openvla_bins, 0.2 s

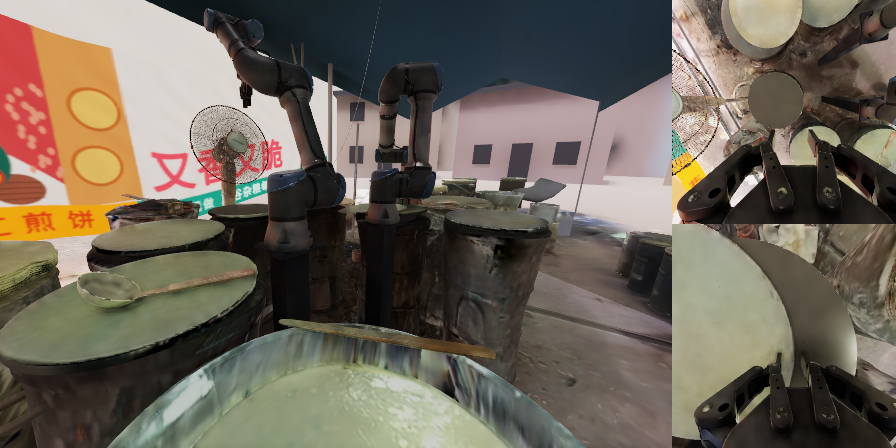R 407 -123 1506, 0 97 24, 100 0 0, 32. L -428 -571 1230, -1 97 23, 56 19 -81, 52. Camera 288, 0 -97 -23

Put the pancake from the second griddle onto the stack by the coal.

128 129 128 128 128 128 93 128 128 128 128 128 128 152
